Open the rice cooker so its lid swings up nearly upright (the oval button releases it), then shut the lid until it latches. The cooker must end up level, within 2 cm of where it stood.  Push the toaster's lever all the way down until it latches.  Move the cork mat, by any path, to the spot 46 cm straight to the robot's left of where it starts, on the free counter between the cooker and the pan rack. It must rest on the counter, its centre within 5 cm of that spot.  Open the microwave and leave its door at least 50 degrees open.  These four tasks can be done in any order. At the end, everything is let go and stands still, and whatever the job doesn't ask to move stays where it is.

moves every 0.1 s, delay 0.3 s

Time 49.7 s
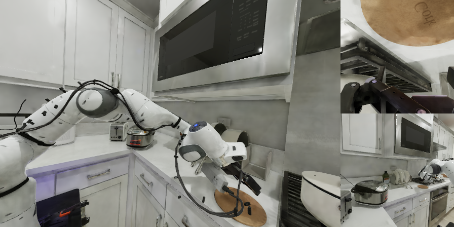C501 R589573364570571510483502599087e434500362

R539524511499505494500
R537524512499505495500
R530519511498504496500
R523519510498502497500
R518518509
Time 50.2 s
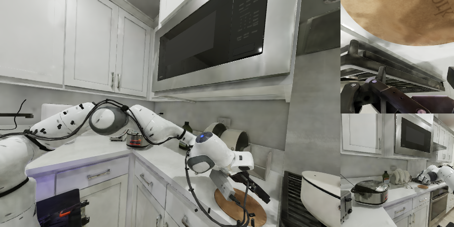C501 R601581365574567505492500600087e442516364

R514517508
R512515506
R510513505
R508511505
R506510506
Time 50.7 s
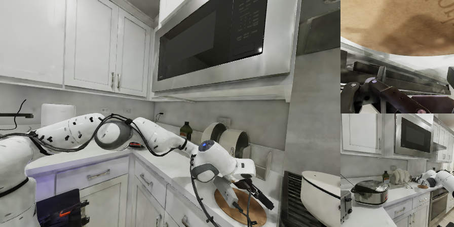C501 R607588366576564503495501600087e446530364

R505510506
R504510506
R503510506
R503510506
R503508506
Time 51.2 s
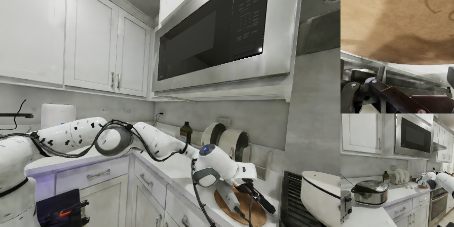C501 R608591366577564503495501600087e447534363

R503506505
R502505505
R502505505
R502505505
R502505505
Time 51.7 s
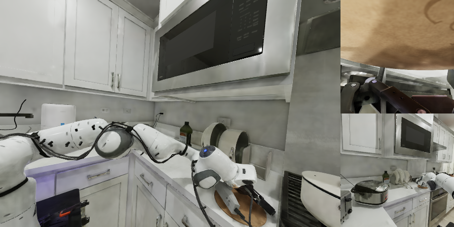C501 R609592366577564503495501600087e447536363

R501505504
R500505503
R499505502
R499505501
R499505501
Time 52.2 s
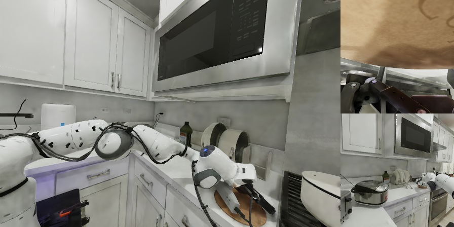C501 R609592367577563502495502600087e447537363

R498505501
R498505501
R498505501
R492505499
R485504498
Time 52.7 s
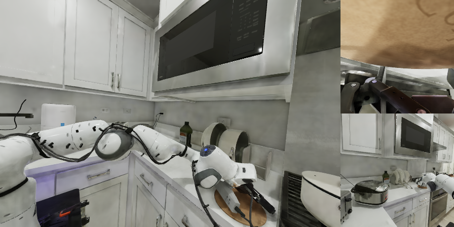C501 R609592367577564502495502600087e447537363

R476504492500507504500
R467504486500514508500
R458505482500520511500
R452505479501524514500
R446505478502526516500
R443505478503527517500
R440504480505526517500
